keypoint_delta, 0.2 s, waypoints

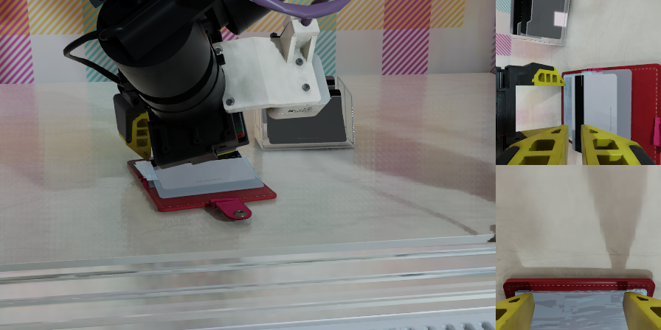R -69 180 642, -2 100 4, 93 0 38, 60. L -31 134 539, 15 53 84, 21 81 -55, 8. Camera 197, 0 30 95, 100 0 0

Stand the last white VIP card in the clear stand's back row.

R500500500504500502496500498 L501499498504519487491486511
